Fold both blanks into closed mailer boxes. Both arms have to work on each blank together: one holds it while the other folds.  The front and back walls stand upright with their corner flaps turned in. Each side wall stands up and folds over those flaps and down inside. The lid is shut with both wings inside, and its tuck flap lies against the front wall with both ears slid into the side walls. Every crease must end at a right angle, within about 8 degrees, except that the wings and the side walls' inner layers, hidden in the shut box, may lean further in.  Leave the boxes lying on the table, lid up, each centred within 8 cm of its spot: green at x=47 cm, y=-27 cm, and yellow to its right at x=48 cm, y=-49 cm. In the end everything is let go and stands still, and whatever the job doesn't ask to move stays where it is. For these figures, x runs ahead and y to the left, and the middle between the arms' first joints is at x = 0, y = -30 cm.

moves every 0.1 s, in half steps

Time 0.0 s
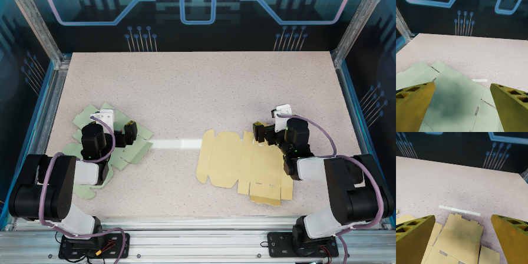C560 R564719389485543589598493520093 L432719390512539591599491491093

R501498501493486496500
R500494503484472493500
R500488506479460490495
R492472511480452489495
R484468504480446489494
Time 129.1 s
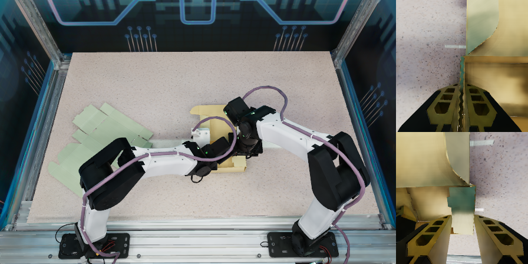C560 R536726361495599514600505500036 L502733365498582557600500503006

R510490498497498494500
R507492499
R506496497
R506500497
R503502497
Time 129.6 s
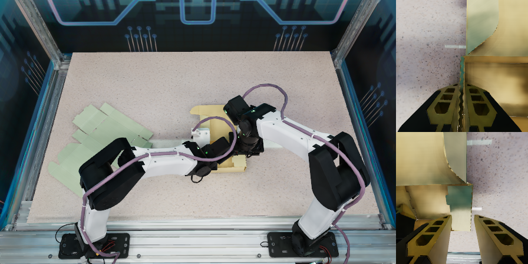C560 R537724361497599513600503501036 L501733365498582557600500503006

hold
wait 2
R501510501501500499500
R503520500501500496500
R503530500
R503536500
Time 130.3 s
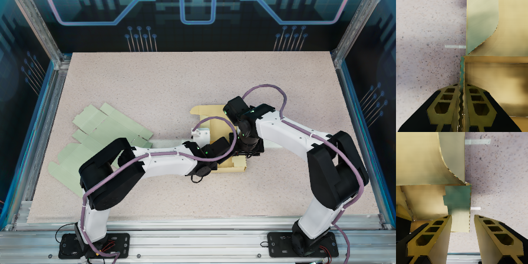C560 R537725361499599512600501501036 L501733365498582557600500503006

R501538499
R497528503
R497526506504500501495
R497524506504500501495
R500528503504500501494
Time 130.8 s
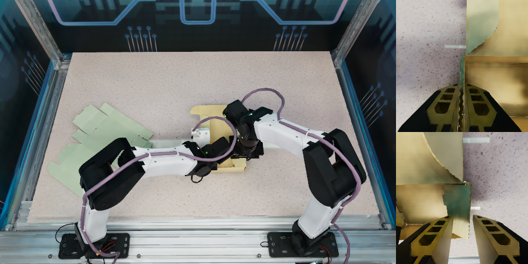C560 R538730360501599511600499501031 L501733365498582557600500503006

R501526504504500501494
R501524504504500501494
R500518506504500501494
R501516504504500501494
R501514504503500503494
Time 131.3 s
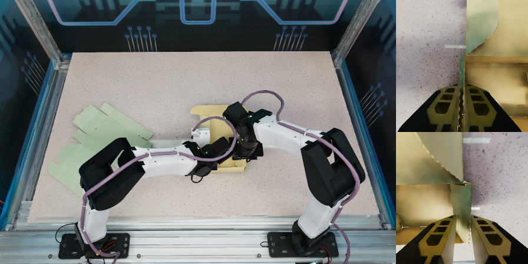C560 R538731360501599511600499501020 L501733365498582557600501503006

R501512501501500501494
R499512501501500501494
R500512503501500501494
R499510501501500501495
R497508503503500503495
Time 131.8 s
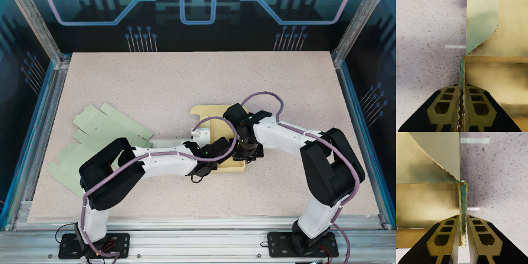C560 R539733360502599512600498502008 L501733365498582557600501503006

R496504501
R494502503
R493502501
R492502503
R492502503501500504507
R492502503
R492502503
R493502501
R493502501
R493502501
R494502503
R493502501
R493502501
R494502503
R493502501
R493502501
R493500504
R494502503501500504516
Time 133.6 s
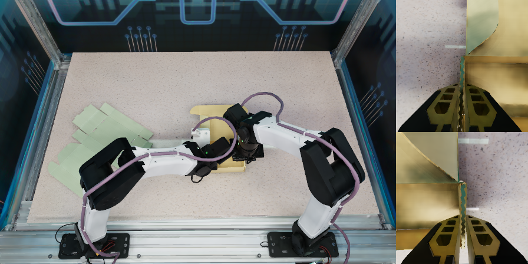C560 R539733360502599512600498502006 L501733365498582557600501503006

R493502501501500504516
R494500500500500503510
R496496499
R499496496
R499496496
R501472496
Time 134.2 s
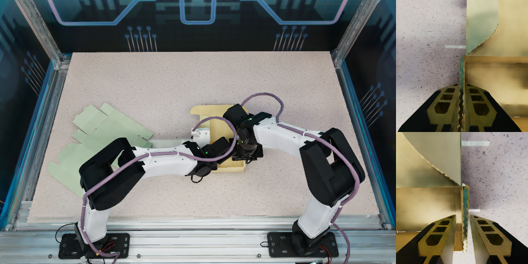C560 R538733361501599514600499502022 L501733365498582557600501503006

R504448496
R503428500499500504500
R503412500500500508500
R506412497500500517500
R507416493500500523500
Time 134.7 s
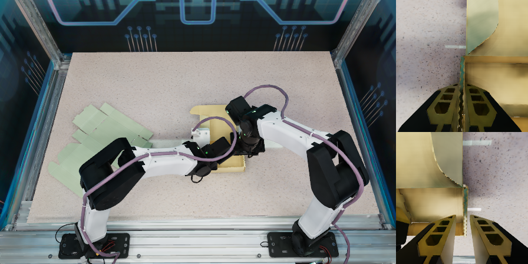C560 R538726362496599513600504501022 L501733365498582557600501503006

R524430512496500533513
R540442534492498543513
R531452531493496535507
R524462538496490535518
R517476539492486537518
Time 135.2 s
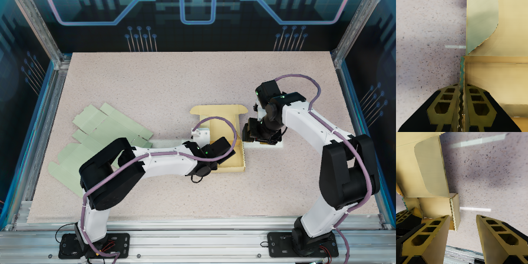C560 R547719370477597511597523497047 L501733365498582557600501503006

R522484546490486538510
R523492562489490543519
R506492565489486548518
R488488550491484541510
R468486530492484545516
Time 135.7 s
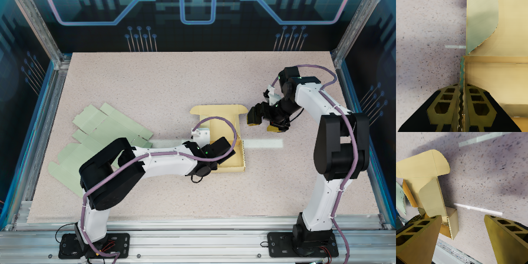C560 R553722384456589505590544498074 L501733365498582557600501503006

R449482509489486551515
R439488502491488552509
R442498499492494548500
R448500496495496542500
R462496499499498533500
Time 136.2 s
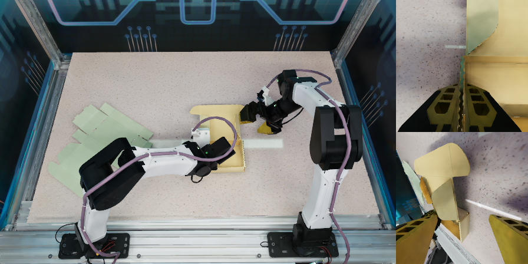C560 R545724385436577498577564499086 L501733365498582557600501503006

R465498499502498527500
R465498499503498523500
R466498498503498520500
R467498499503500520500
R466496498502500518500
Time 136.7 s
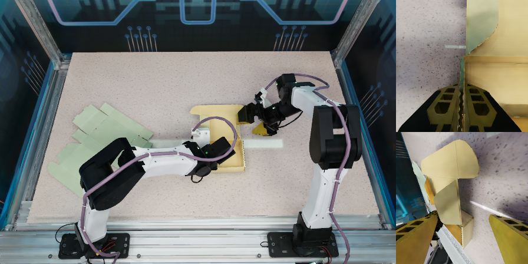C560 R542725385430571500571570501086 L501733365498582557600501503006

R465496496502500518500
R463492498500500517500
R470490499499500516500
R477488500499500513500
R483488497497500511500
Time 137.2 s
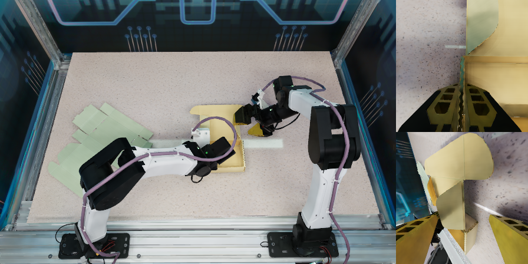C560 R539726385426568501568574502086 L501733365498582557600501503006

R484490496497500509500
R486492494497500509500
R486492494497500509500
R489492494496500507500
R491494497
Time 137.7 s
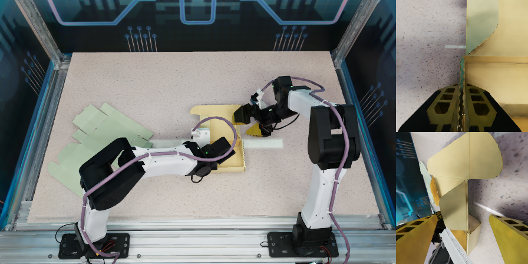C560 R537725385424565501565576502086 L501733365498582557600501503006

R496496499
hold
hold
hold
hold
R480500500504500499500
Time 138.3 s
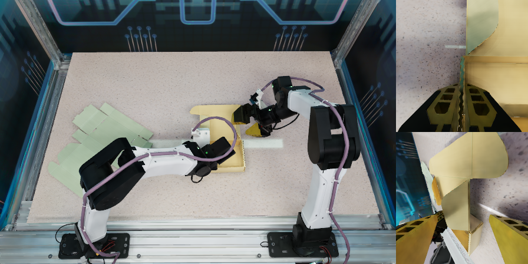C560 R537725385424564500564576501086 L501733365498582557600501503006

R458500500508498500500
R448500499508498500495
R451496502511500500495
R473484510520504500494
R493476513528506500495
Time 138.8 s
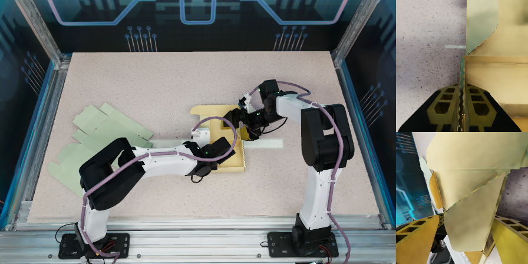C560 R528728382423564498564577503080 L501733365498582557600501503006

R504462513545506500500
R504448516561504498500
R504442518572504498500
R502444521575504498500
R502454521566504498500
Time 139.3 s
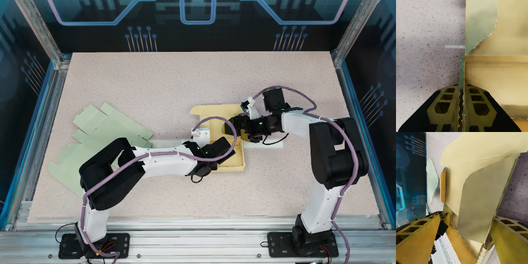C560 R528725379422561515563575522077 L501733365498582557600501503006

R503458523558504498500
R500460523552504498500
R502458521552504498500
R502456518552502498500
R500456517551502499500
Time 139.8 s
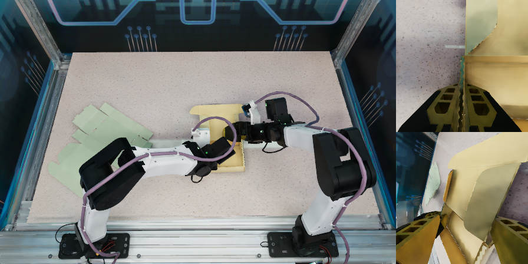C560 R528724378422557528563569536077 L501733365498582557600501503006

R502456516551502499500
R502456513552502498500
R502454510558502498500
R500452506562502499500
R499452507559502499500
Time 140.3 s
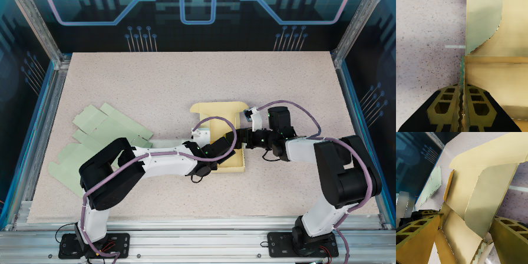C560 R529724376423550539564560549077 L501733365498582557600501502006

R497450509558500501500
R496450507557500499500
R497448506555500501500
R496448504552500501500
R496448507542500502500
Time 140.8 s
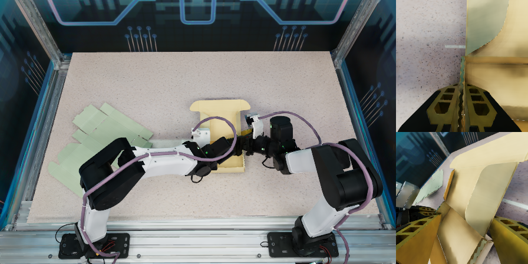C560 R529724374423543548564550558077 L501733365498582557600501502006

R496450510534500502500
R494452511530500501500
R494452511527500501500
R494452511527500501500
R494452511527500501500
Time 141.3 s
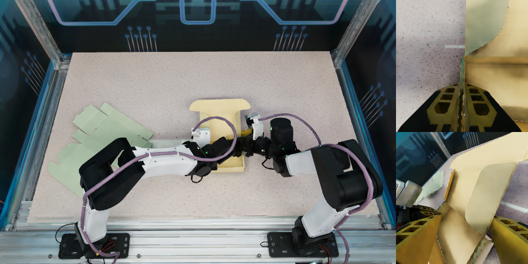C560 R529723374423540550564547561077 L501733365498582557600501502007

R496456513525500503500
R496462513520500503500
R497472511516500501500
R500486508508500500500
R504498507
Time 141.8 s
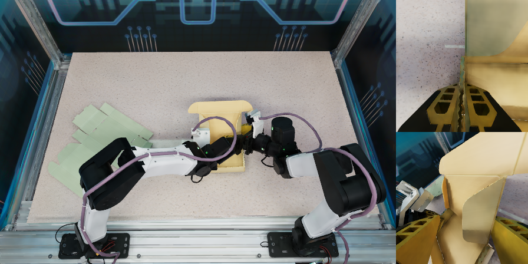C560 R528717375422534553563541566077 L501733365498582557600501502007

R504504504
R504506504
R504506504
R503504503
R503504503
R501504501
R501504501
R500504500
R500504500
R500504500
R500504500
R500504500
R501504501
R501504501
R500504500
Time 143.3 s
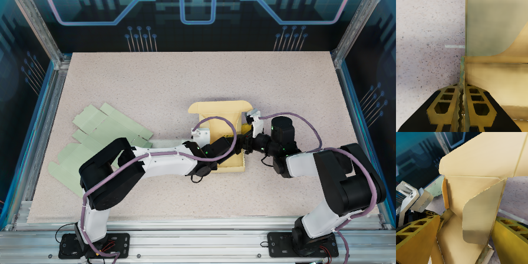C560 R528717375422534553563540566077 L501733365498582557600501502007

R500504500
R500504500
R501508496503500500500
R500512492508500500500
R500512489513500501500
R501512484518500501500
R504510482520502500500
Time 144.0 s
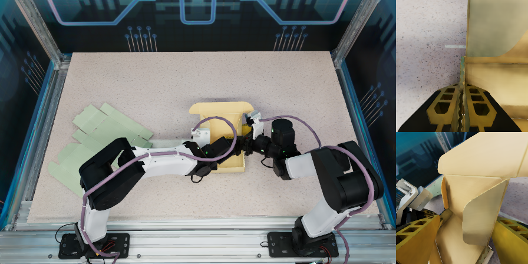C560 R528718375422531555563538568077 L501733365498582557600501502006

R504508482521502501500
R503504486517502500500
R501502490511500500500
R500500492508500500500
R500502492506500500500
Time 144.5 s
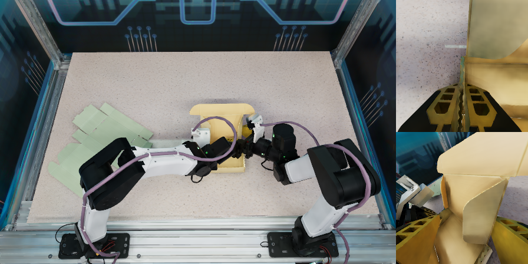C560 R528718374422528557563533570077 L501733365498582557600501502006

R501504490
R501506490
R501506493
R499504496
R499504499
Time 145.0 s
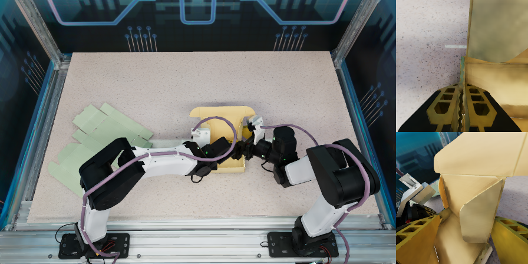C560 R528718373423526558563532571077 L501733365498582557600501502006

R499504499
R500504497
hold
hold
hold
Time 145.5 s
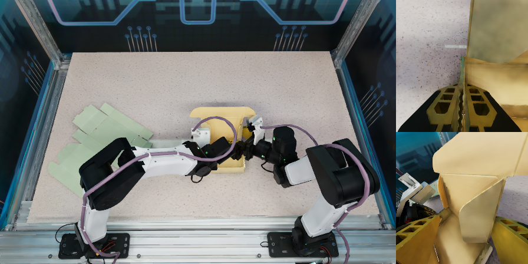C560 R528718373423526558563532571077 L501733365498582557600501502006

hold
hold
hold
hold
hold
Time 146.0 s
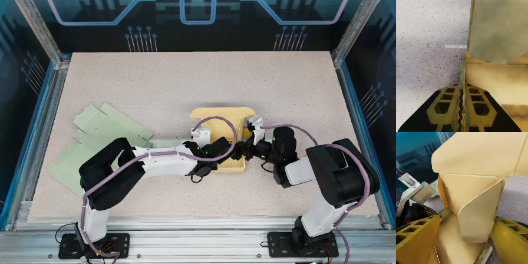C560 R528718373423527558563532571077 L501733365498582557600501502006

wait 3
R513500498500500500505
R527498495500500500505
R555496492
R578492492
R571484494
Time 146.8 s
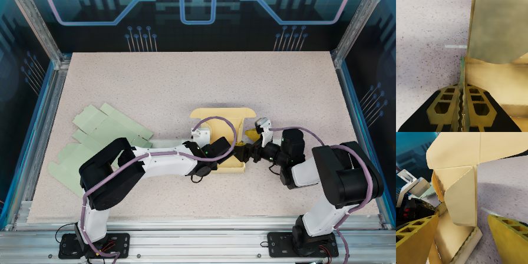C560 R537720372424528558565534568082 L501733365498582557600501502006

R554478494490492504495 L500500500500500500516
R541478493475484509495 L500500500500500500516
R547474498462482513494 L500480489500502500511
R548470502456482516494 L500456480
R538484504451480519494 L501434467504502499500
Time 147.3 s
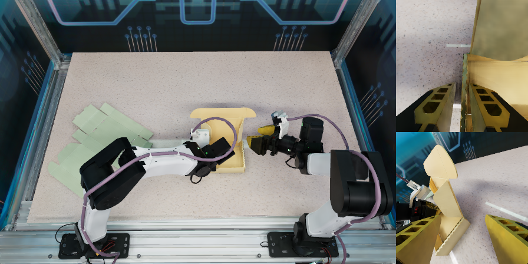C560 R547716375420532550560547565072 L500734363495583555600504502023

R528496505446478520494 L505410460508500494500
R521506510444480520494 L522402443518500490517
R521514510441482520494 L530408432527498490517
R516508498452486517494 L526428445525496491509
R508502500455486517494 L535450450528494491515
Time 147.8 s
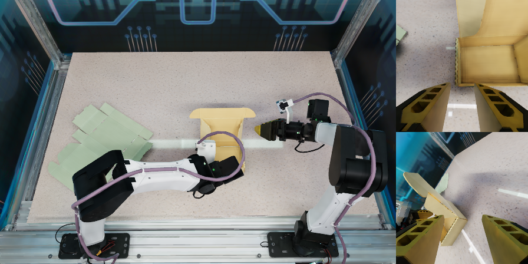C560 R552718381413537533549568554061 L504725350497580560600505498043

R501498501455488520494 L545458457531492491515
R501496507461490517494 L548462468531492491508
R492494509456490519494 L565478465531494491515
R483492511452490520494 L568488468532494493515
R482490510459492519494 L556488477530494493508
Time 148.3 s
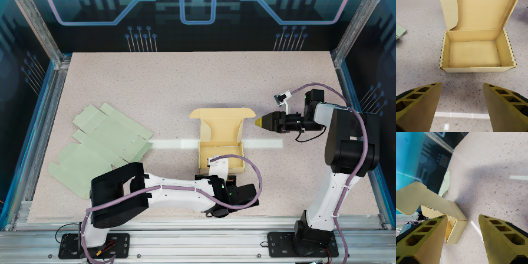C560 R552720387409537520542581541050 L513726341497570571600504500069

R477492503456490519494 L558500487530494493515
R472490497454490522494 L561508498531494491515
R475490503458492520494 L559508505530494490508
R467492490452492520494 L543510519523496491500
R460492481448492522494 L531502534517498489500
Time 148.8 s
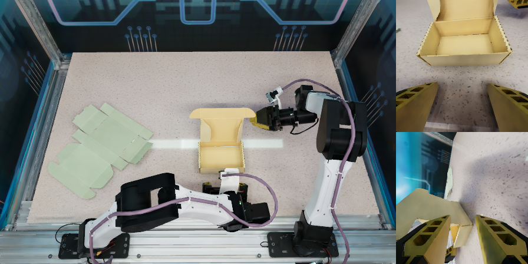C560 R547722389406534507534590526039 L520734340494562578600507501083

R466488483456494519494 L530488535514498483500
R466490483454494519494 L527484535511500486500
R469488486454494519494 L519486532510500490500
R473488490455496517494 L513488530508500494500
R473486485463498515494 L510488521507500496500
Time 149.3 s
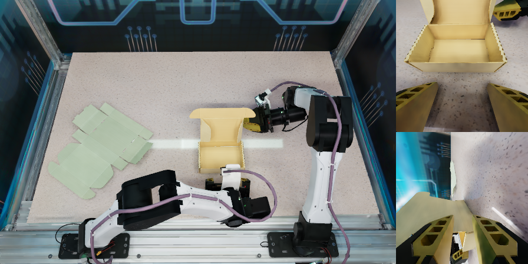C560 R540724388404528495528596509028 L522734344497561580600503502083

R479478482472500512494 L507490515508500497500
R481474487479504510494 L507490513508500497500
R483476489480504509494 L506490511508500497500
R487478490483506509494 L506490511507500499500
R493472490490504507494 L504490510507500499500
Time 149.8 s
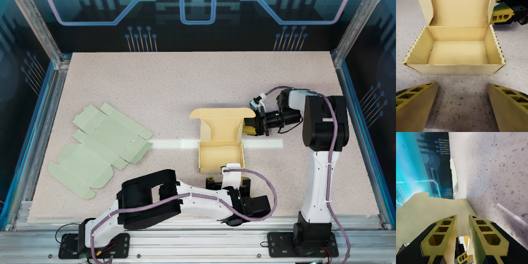C560 R536726385404526492526597502017 L523734344497560580600502502083

R497468489493504507494 L504490510506500497500
R499462493496504507494 L503492508
R500458497496504507495 L503496506
R500456500499504507495 L500496503
R500454503499504507495
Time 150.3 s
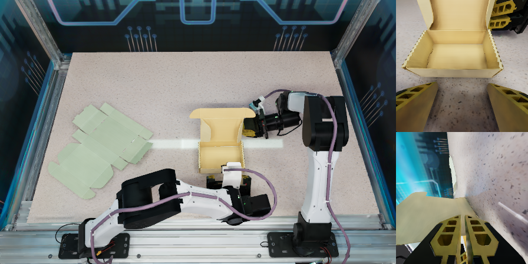C560 R536727384404525491526597500002 L523733346498558582600501502083

R499454501499504507500
R499456501499504507500
R500460500499504507500
R501476499496504504500
R501492496493502501500
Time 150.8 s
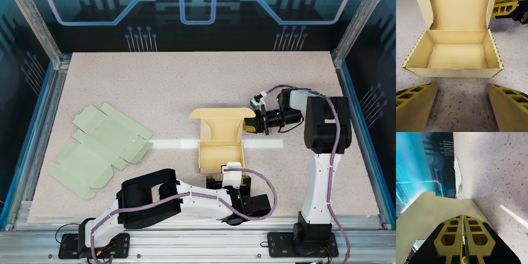C560 R535721385403523494523597502000 L523733346498558582600501502083

R503502494492502500500
R501504496
R501504496
hold
hold
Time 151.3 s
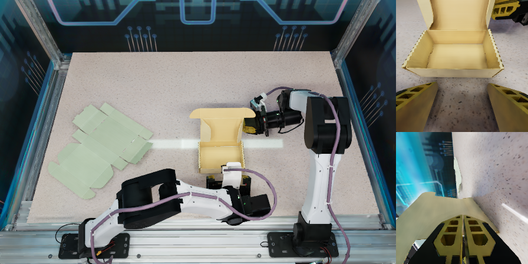C560 R535721384403522493522597499000 L523733346498558582600501502083

hold
L499498507
L496498516500502500500
R504500490 L497498520
R508498480501502499500 L503494517
R507496476 L510488510
R504490482506502500500 L511488503500502494500
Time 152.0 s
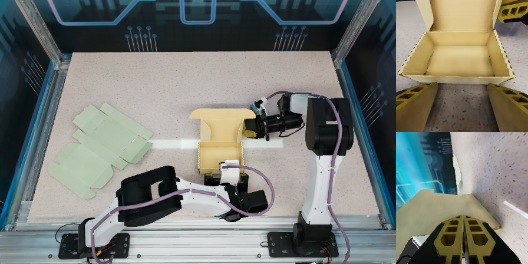C560 R535721380403522493522597495000 L521735348496558582600504502083

R504490493508500497500 L510488498
R503492494508498494500 L508490500
R503494494508496491500 L508490500
R504494487507494487500 L508490500
R500494480504490479500 L507490499
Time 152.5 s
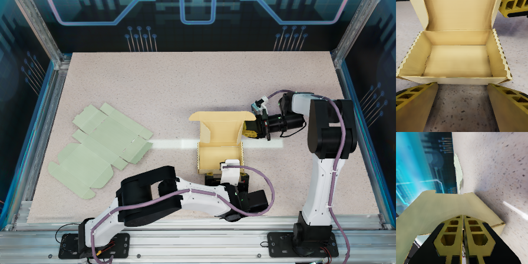C560 R535718378403524493524597497000 L522734348497557582600503501083

R498494473501488473500 L506490500
R498496470498488467500 L504492499
R495502470495488465500 L504494499
R497506472494490466500
R500512475494496466500
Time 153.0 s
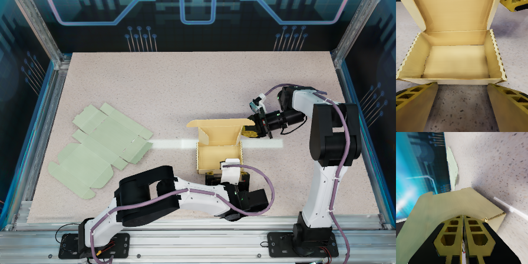C560 R534714374408537488538593500000 L522733348498557582600501501083

R501514476495500468500
R501514479500502466500
R500514494505500472500
R501516507507500479500
R504520513507500484500
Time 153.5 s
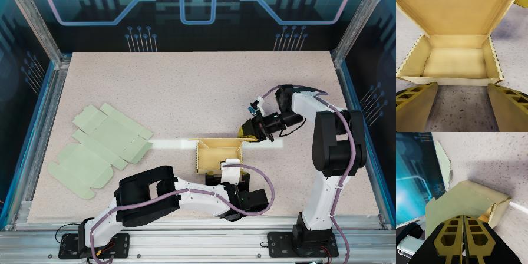C560 R534713369413548486549587496000 L522733348498558582600501501083

R506520514508500489500
R503518514510500490500
R503516514511498491500
R502512510508498494500
R501506507507498496500
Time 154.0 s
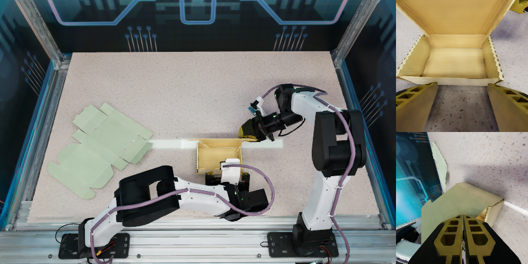C560 R534715370416552487553585497000 L522733348498558582600501501083

R500504506
hold
hold
hold
hold
L497498475
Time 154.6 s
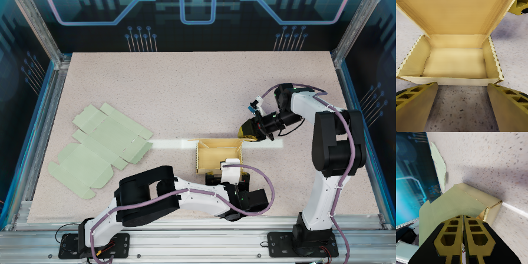C560 R534716371416553488554584499000 L522733348498558582600501501083

L494496449500502500500
L489494428
L485492412
R499500496500502494500 L454486424500500503495
R497502489501504490500 L423482441501496504495
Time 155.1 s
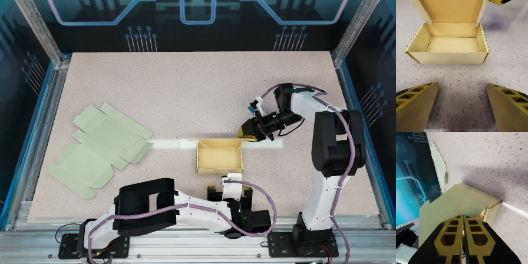C560 R534716371417554488554584499000 L523732335503559581600498498080

R496506484501506484500 L398478456503494506494
R498504484501506484500 L412484470504494507494
R500508483504508479500 L425490480493502499494
R501514476504512473500 L432494492482508490494
R502522466507514470500 L432492495470512482494
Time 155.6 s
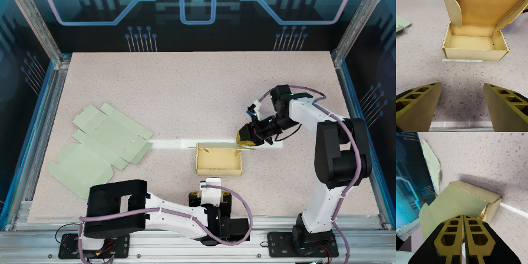C560 R533717365423563491563577500000 L507728330505563578600495498069

R502526466510518473500 L452488498464516473494
R504534476510518482500 L460492500462518471494
R504540484510516487500 L460502495460520472494
R503542497507512493500 L462506490459524474494
R501538501507510496500 L465504488460524472494
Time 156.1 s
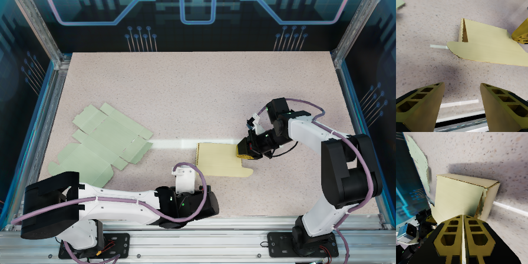C560 R533722357429570496570571498000 L497723332521575563597476495060

R500530506507506499500 L466504486459526471494
R501526507507506499500 L467504485459528471494
R502518510506504497500 L476506493459528471494
R501516507 L487508502457530469494
R501514507 L497512511459532468494
